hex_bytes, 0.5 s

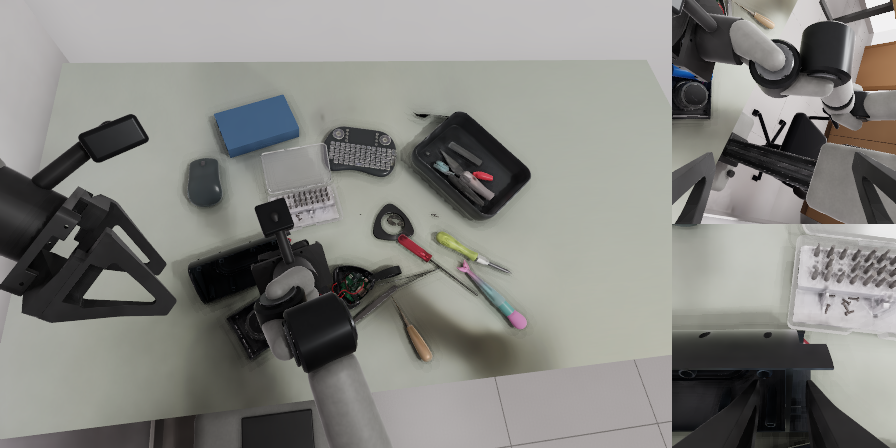R -31 569 159, -22 81 54, 93 0 38, 29. L -130 331 66, 73 61 -30, 42 -75 -51, 88. Camera 607, 9 93 36, 100 -10 0

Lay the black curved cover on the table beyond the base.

87B81055D8198B8813A9F800800800800800800041
